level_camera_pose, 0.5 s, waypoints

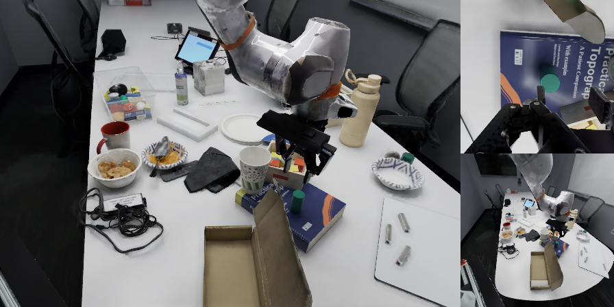R 177 466 566, 0 100 0, -73 0 68, 53. Camera 632, 2 59 81, 100 -4 0
R544616392500600500427500568053

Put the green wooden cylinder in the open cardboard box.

R547621392500600500425500567053
